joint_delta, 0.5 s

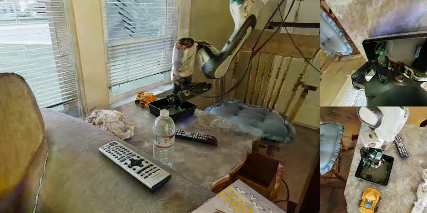R joints -29 68 29 -89 -90 138 86, 676 -79 35, 21 -36 -91, 48 85 -22, 32. Camera 222 786 449, 50 -77 -40, -83 -55 2

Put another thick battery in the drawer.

R503519495522495505496501
